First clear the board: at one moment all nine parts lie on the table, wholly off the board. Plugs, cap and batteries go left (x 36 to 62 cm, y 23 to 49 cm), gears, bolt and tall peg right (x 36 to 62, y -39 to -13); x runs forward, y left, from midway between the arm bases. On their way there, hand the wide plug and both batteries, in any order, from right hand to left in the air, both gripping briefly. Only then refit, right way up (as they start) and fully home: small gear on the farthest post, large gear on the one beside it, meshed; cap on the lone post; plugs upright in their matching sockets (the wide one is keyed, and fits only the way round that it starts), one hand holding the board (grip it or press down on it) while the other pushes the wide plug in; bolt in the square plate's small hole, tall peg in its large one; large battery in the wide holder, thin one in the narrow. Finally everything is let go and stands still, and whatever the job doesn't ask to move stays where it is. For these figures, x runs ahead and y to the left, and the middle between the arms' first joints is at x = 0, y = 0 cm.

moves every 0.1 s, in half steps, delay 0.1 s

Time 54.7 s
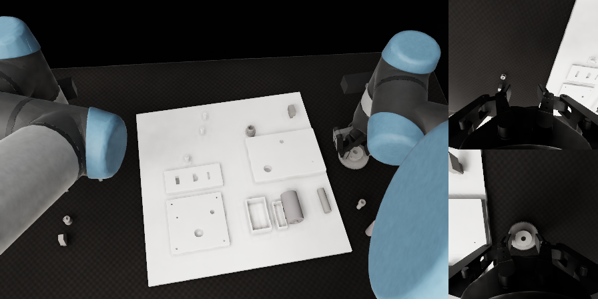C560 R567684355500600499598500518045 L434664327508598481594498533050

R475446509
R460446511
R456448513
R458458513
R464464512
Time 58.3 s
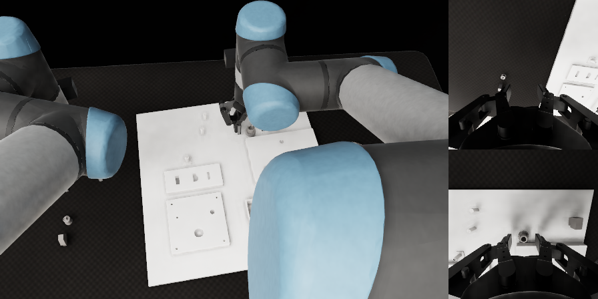C560 R512684369500600499598500518045 L434664327508598481594498533050

hold
R500500500500500500460
R500500500500500500460
R500500500500500500460
R500500500500500500470
R500500500500500500485
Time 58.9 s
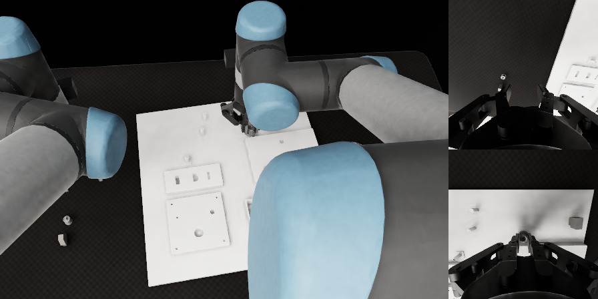C560 R512684369500600499598500518015 L434664327508598481594498533050

R500500500500500500486
R500500500500500500486
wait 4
R500480500
R500458500
R515436492
R530426485
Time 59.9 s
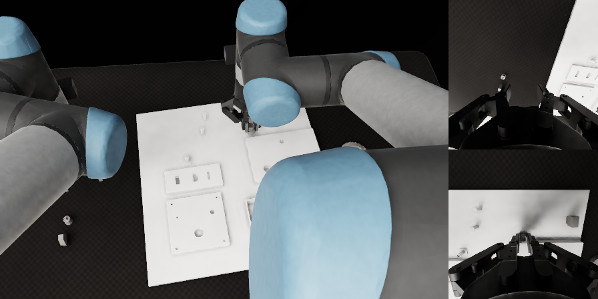C560 R512679368500600499598500518015 L434664327508598481594498533050

R547426475
R552432472
R550446472
R543456475
R526474485
